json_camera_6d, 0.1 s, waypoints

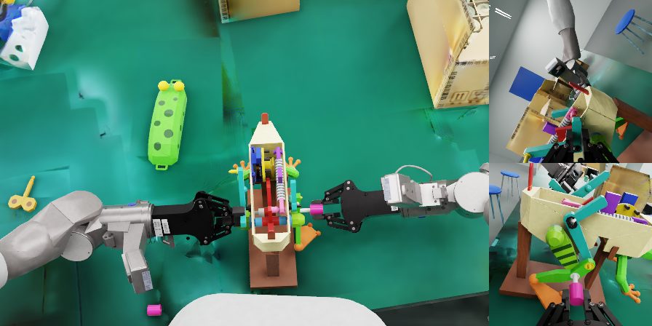R 131 83 1005, -95 13 28, -5 -96 26, 17. L -8 85 910, 100 -6 -4, 7 86 50, 10. Camera 1010, -6 -48 -88
{"right": {"position": [0.131, 0.083, 1.005], "rotation": [-0.300, -0.237, -0.924, -0.053, -0.963, 0.264], "gripper": 0.017}, "left": {"position": [-0.008, 0.085, 0.910], "rotation": [-0.003, 0.501, -0.866, 0.070, 0.864, 0.499], "gripper": 0.010}}

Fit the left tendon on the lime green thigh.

{"right": {"position": [0.132, 0.083, 1.005], "rotation": [-0.309, -0.236, -0.921, -0.051, -0.963, 0.264], "gripper": 0.000}, "left": {"position": [-0.005, 0.085, 0.909], "rotation": [0.001, 0.499, -0.867, 0.066, 0.865, 0.498], "gripper": 0.000}}
